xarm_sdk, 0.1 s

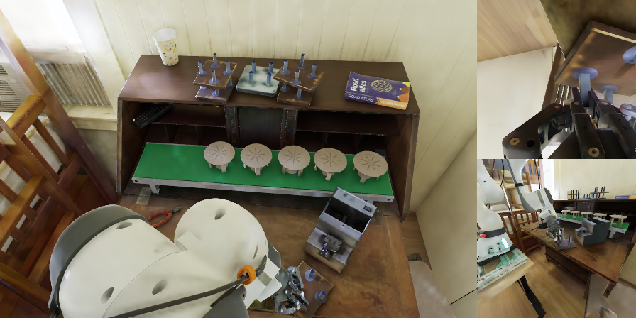R 209 -352 31, -33 -59 -74, 87 -49 0, 14. Camera -18 -202 947, 64 -1 -77, -6 -100 -4
arm.set_servo_cartesian([208.6, -351.6, 31.5, -179.8, 42.3, 60.7])
arm.set_gripper_position(132)

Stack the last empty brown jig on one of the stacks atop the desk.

arm.set_servo_cartesian([210.6, -351.5, 42.5, -180.1, 41.9, 60.6])
arm.set_gripper_position(0)
